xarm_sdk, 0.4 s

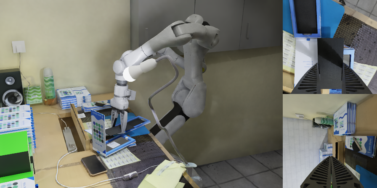R 434 -253 268, 92 0 -38, -38 0 -92, 0. L 566 234 83, 12 5 -99, -41 91 0, 71. Camera 972 1679 820, -33 -88 -34, -94 35 0
right.set_servo_cartesian([433.5, -252.7, 267.9, -112.6, 0.0, -90.1])
right.set_gripper_position(0)
left.set_servo_cartesian([566.3, 234.0, 82.6, -179.7, 7.6, -155.8])
left.set_gripper_position(502)

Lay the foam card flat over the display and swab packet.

right.set_servo_cartesian([433.5, -252.5, 268.0, -112.5, 0.0, -90.0])
left.set_servo_cartesian([588.8, 278.8, 76.3, -179.4, 8.1, -153.8])
left.set_gripper_position(478)
